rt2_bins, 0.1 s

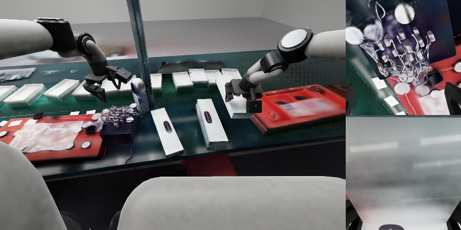R 494 -207 170, 32 0 -95, -1 100 -1, 78. L 483 305 214, 0 0 -100, -95 30 0, 89. Base. Camera 63 59 519, 70 1 -72, 0 -100 -1

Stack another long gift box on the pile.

0 116 148 108 129 131 130 69 128 128 128 128 128 128 2 128 128 128
